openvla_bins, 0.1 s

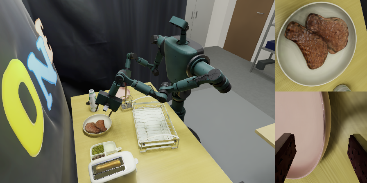R -127 -68 1700, -17 98 9, 30 -3 95, 39. L -229 141 1167, -44 77 46, -90 -41 -17, 85. Camera 962, 0 -83 -56

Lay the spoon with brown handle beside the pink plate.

130 118 124 128 128 128 196 128 128 128 128 128 128 255
